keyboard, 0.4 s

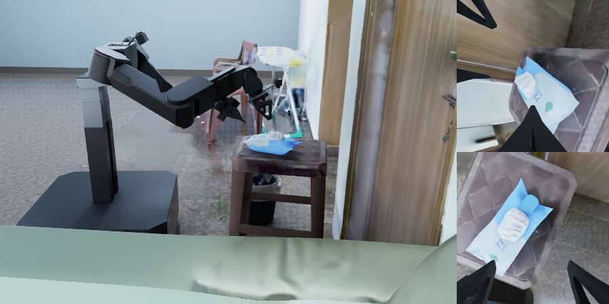R 141 409 1540, 43 90 7, 17 0 -99, 81. L 59 455 1614, 77 46 -45, -57 81 -15, 0. Base. Camera 1105, 0 34 94, 100 0 0

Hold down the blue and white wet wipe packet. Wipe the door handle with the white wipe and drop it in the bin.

B 16 -11 1.0
